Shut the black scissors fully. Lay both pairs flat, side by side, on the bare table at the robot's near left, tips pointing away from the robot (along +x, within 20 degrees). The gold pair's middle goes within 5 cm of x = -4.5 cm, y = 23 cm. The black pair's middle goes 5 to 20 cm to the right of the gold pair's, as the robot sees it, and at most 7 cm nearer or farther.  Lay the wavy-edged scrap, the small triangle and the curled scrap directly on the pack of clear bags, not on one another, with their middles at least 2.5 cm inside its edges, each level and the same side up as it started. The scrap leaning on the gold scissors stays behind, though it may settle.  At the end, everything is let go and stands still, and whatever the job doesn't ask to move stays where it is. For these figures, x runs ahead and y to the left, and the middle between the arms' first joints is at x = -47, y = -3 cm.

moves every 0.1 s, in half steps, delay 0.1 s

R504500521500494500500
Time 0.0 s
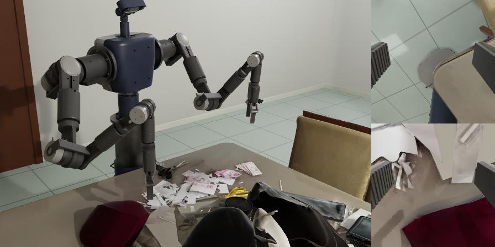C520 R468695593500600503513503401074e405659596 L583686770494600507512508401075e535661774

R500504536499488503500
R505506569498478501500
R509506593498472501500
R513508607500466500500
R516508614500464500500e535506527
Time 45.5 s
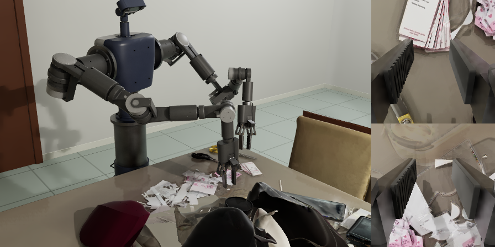C520 R545709642506600504415507448036e460627630 L568695702495595469415480451035e559652798

R483478497493452512495
R493498500496474505500
R500522500
R500520500
R498508501
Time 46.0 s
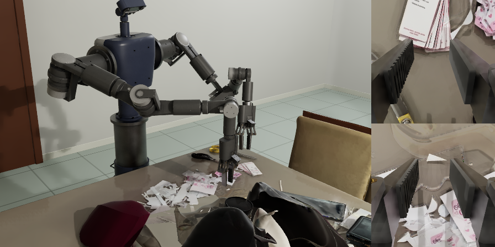C520 R543708641500600501432501427031e463621633 L568695702495595469415480451035e559652799

hold
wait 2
R501508494500494500500 L492504481489510491500
R504516488499488498500 L484506465476522482500
R503520493499492498500 L473514460470530479500
R501520497 L471518457468534478500
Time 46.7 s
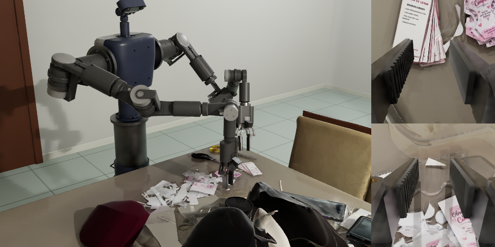C520 R544710640501600500436501424031e463622633 L567694696500590457409483463035e557656803

R499516498 L472522461468534478500
R500512500 L473520463466534477500
R498506501500500500495 L475526469471528481500
R498502501501500502495 L477530472477522484500
R500500500500500500494 L484538484489512491500
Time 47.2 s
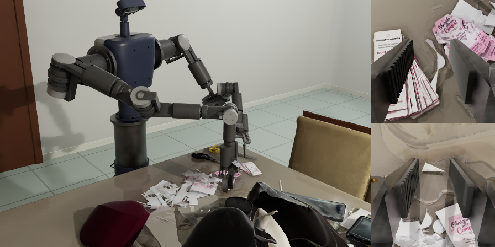C520 R544713640501600500436501423029e463623634 L561697683501573431400498496035e550667816

R500500500500500500494 L491544497
R500500500500500500495 L497528499
R500500500500500500494 L498508501
R500502500500500500494
R500500500500500500495
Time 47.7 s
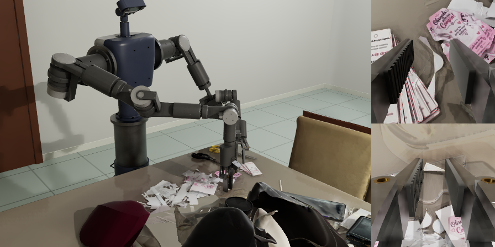C520 R544713640501600500436500423021e463622634 L560704682501571429400500499035e547670819

R500500500500500500494
R500500500500500500494
R500500500500500500495
R500500500500500500495
R500498500500500500507 L498514501500496500500
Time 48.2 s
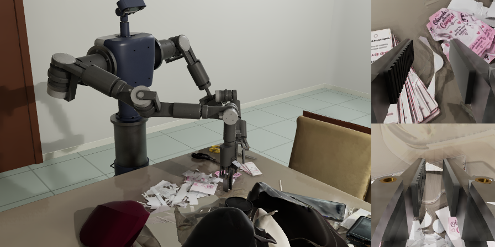C520 R544713640501600500436500423017e463622634 L560704682501571429400500499035e547670819

R500496500 L498526501498492501500
R500492500 L494530502499492503500
R500486500 L494528502501492502500
R502482499 L497520499
R501478497 L497514499
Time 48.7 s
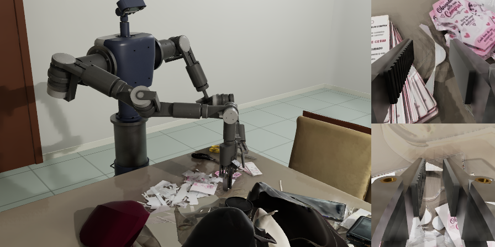C520 R543712640500600500436500423017e463622634 L560709683505571429400500493035e543674820

R497480495 L498506501500500500482
R497484492 L498502501500500500482
R498492494 L500500500500500500489
R499496496 L500502500500500500494e508494504
L500476500500500500494e516488499
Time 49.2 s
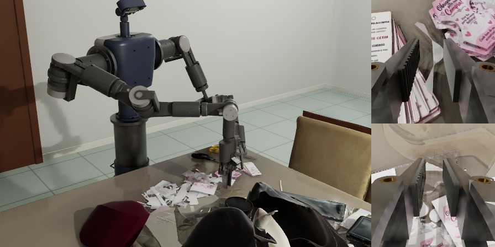C520 R543709639500600500436500423017e462622632 L559710682505570429400500493024e543673820

L498452501500500500494
L501442497499500498504
L502444496
L502466496
L517492511503502493500
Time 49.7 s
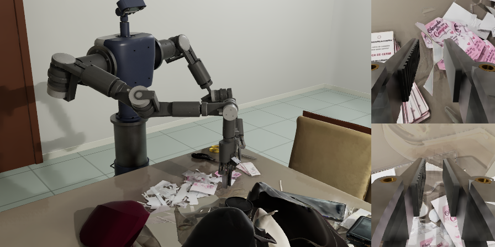C520 R543709639500600500436500423017e462622631 L558700682504570429400499492024e551667820

L506498501
Le494504499
Le492508498
hold
hold
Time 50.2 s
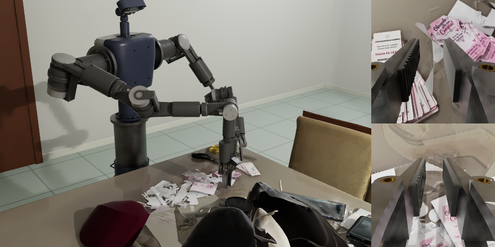C520 R543709639500600500436500423017e462622631 L559700683505571430400500493024e555663821

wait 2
R488500482
R477500465
R465504444
R457504435
R453504426
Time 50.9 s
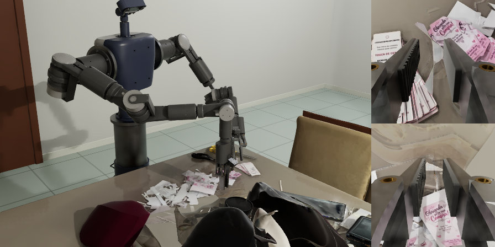C520 R538707631501600500437501423017e457625623 L559699682505571429400500493024e555663821

R454504427
R454504427
R455502429
R452502428
R453502430
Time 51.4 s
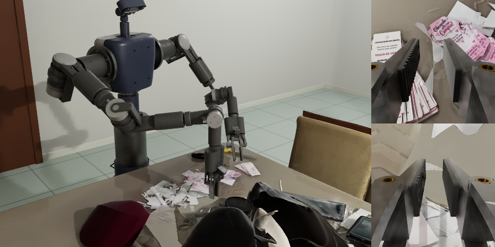C520 R527707613501600500436501423017e446630608 L559699682505571429400500493024e555663821

R453502430
R453502430
R466512446e465518476
R478522467e477522491
R491520489
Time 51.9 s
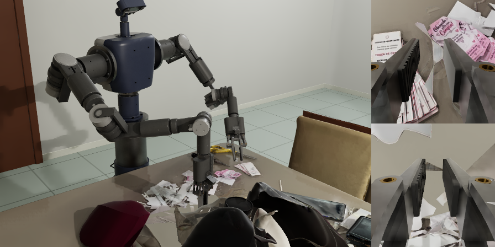C520 R516709598500600499436500423017e436632599 L559699682505571429400500493024e555663821

R495512496
R500504500502500499517
R500502500502500499517
R500500500500500500514
hold
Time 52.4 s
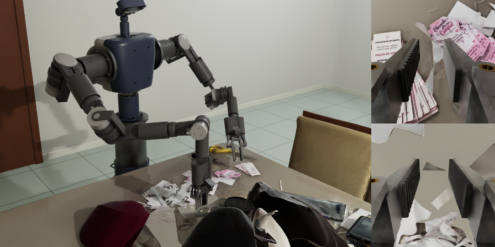C520 R516711597501600500436500423031e435634598 L559699682505571429400500493024e555663821

hold
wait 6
R499480498 L489500481
R500460500 L479500461498504501500
R486442493 L461500427498508501500
R470430484 L451500405497508499500e452530402
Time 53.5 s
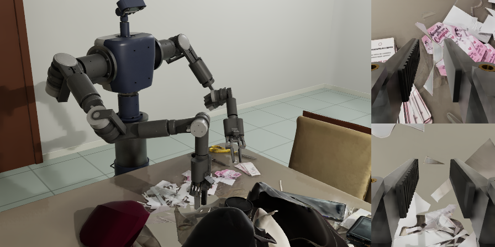C520 R514707598500600501436500423032e433633597 L556700677504571429400500494024e553664815

R440442463 L439496390496510501500e436534389
R415456451 L430498381496510505500
R400466444 L430498381497512502500
R399466445 L437494381497512499500e443492389
R412470451 L437496383497510499500e437488391
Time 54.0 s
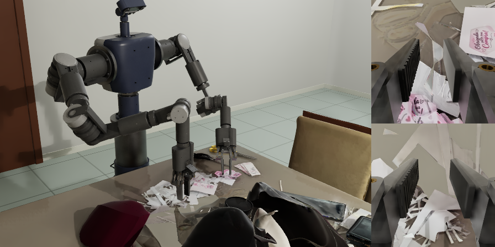C520 R496693588501600500437501422032e419630585 L542701649497569428400500504023e542666789

R420472455e430500470 L428494377495510503500
R441480465e449502481 L431494382497512502500
R461488478 L439496387498510501500
R479494490 L445498400498510501500
R492498496 L452502417497508499500
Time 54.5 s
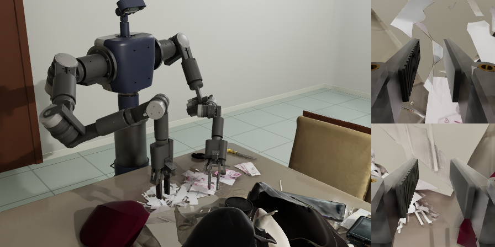C520 R481687580501600500436500423032e404629578 L526702620489567427401499514023e531658764

L473520453
L492536484
L498528497
L501516502
L500504500500500500514
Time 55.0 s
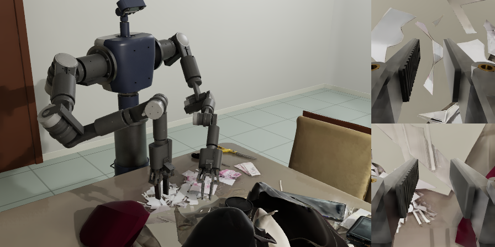C520 R480687580501600500436500423032e404629578 L521707611487566426401500517023e528650755

L500502500501500502513
L502500499500500500510
hold
hold
hold
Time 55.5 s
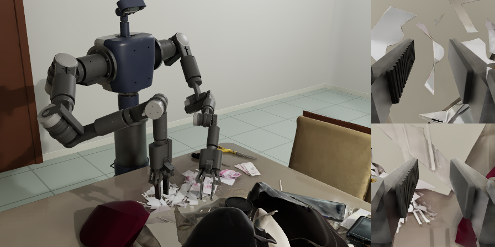C520 R480687580501600500436500423032e404629578 L521708611487566426401500517034e528650756

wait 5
L501482509
L503462519
L511446534502500499500
L519438547503498501500e522518533
L540450567504492499500e523526542
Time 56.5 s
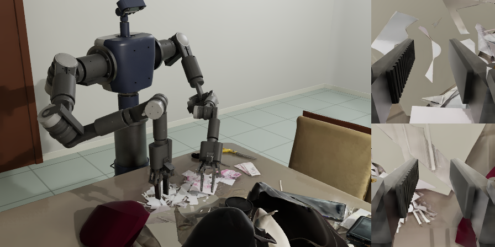C520 R480687580501600500436500423032e404629578 L522699616488568427401500517034e532651760

L555468586510488501500
L562482596513488498500
L566478595512488497500
L564478597511488498500e528516549
L564478597512488499500e521516546
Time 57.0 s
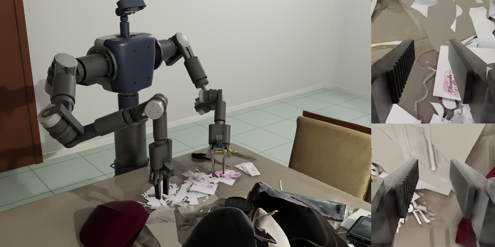C520 R480687580501600500436500423032e404629578 L536691639495575434400500507034e541655772

L553478583510490501500
L549482573509490499500
L538486554507492500500
L526490536504496499500
L514494517
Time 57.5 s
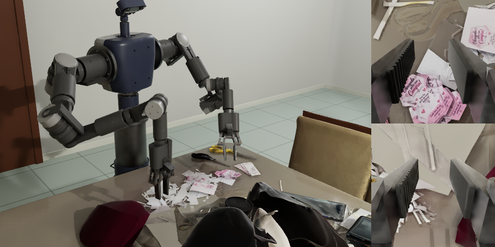C520 R480687580501600500436500423032e404629578 L548688659501581441400500498034e547657781

L505498504e494506499
Le492506496
hold
hold
hold
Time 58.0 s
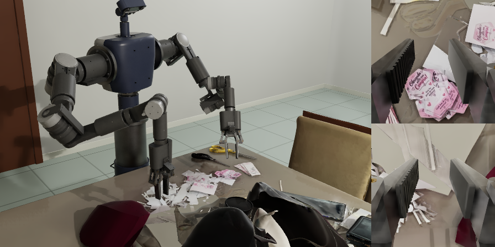C520 R480687580501600500436500423032e404629578 L550687660502581441400500497034e547657781

hold
hold
hold
hold
hold
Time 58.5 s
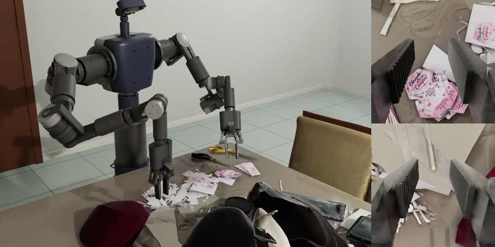C520 R480687580501600500436500423032e404629578 L550687660502581441400500497034e547657781

hold
hold
hold
hold
hold
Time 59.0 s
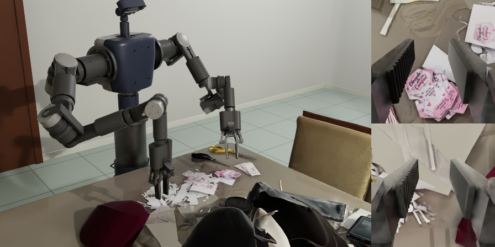C520 R480687580501600500436500423032e404629578 L549687660502581441400500497034e547657781

done
